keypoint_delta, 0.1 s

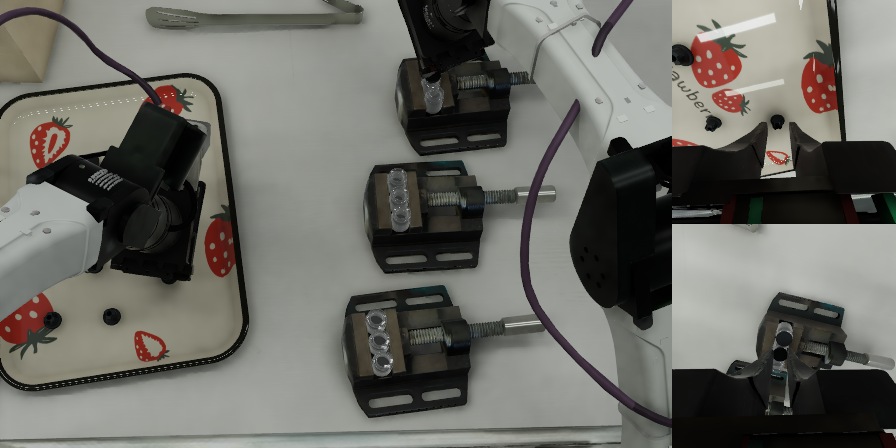R 120 773 501, -16 91 39, 93 1 36, 17. L -168 825 277, 4 96 27, 99 0 -14, 25. Camera 857, 1 93 37, 100 -2 0

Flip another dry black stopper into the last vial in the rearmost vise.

R501523496523508490491508478 L500500500476500503524500497
